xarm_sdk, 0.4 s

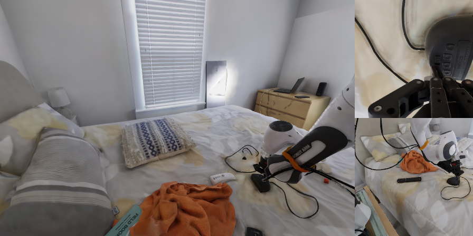R 672 -170 46, 20 -27 -94, 38 91 -18, 0. Camera 281 422 600, 88 -28 -38, -32 -95 -2
arm.set_servo_cartesian([672.5, -170.4, 45.8, -168.9, 16.4, 160.4])
arm.set_gripper_position(0)

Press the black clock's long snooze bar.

arm.set_servo_cartesian([679.7, -154.7, 61.1, -168.7, 16.1, 160.4])
arm.set_gripper_position(3)
